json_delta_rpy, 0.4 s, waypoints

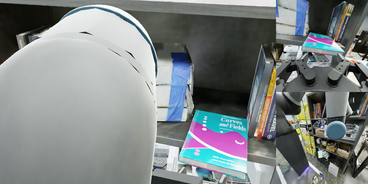R 502 -374 16, 97 -16 -18, -12 -97 23, 85. Camera 45 -403 460, 82 34 -47, 38 -92 0

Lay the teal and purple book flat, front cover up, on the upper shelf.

{"arm": {"position": {"x": 8.3, "y": -9.6, "z": -2.0}, "rotation": {"roll": 12.0, "pitch": -9.8, "yaw": 8.4}}}
